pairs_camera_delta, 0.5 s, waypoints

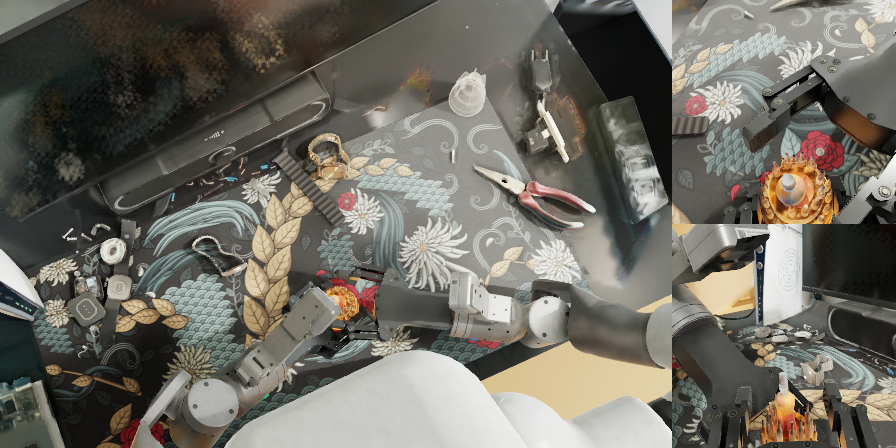R 7 94 1068, -99 -13 -5, 11 -97 24, 55. L 4 106 1122, 60 -42 68, 69 70 -17, 50. Camera 1149, 0 -24 -97

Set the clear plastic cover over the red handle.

R: position x=+45 y=-20 z=-3 rotation rx=-1.5 ry=+4.0 rz=+3.9 grip=+15 | L: position x=-1 y=+0 z=+1 rotation rx=-0.3 ry=-0.3 rz=-0.5 grip=-42
